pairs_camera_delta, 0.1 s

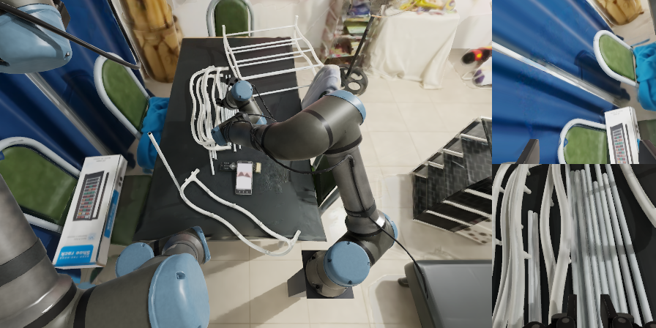R -92 -283 1208, -25 -5 97, 96 11 25, 24. L -404 -279 438, -53 -13 84, 78 31 54, 88. Camera 972, 0 -52 -86

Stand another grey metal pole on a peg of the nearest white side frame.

R: position x=+35 y=-23 z=+47 rotation rx=+8.2 ry=+6.1 rz=-6.7 grip=+1 | L: position x=+0 y=+0 z=+0 rotation rx=+0.1 ry=+0.0 rz=-0.1
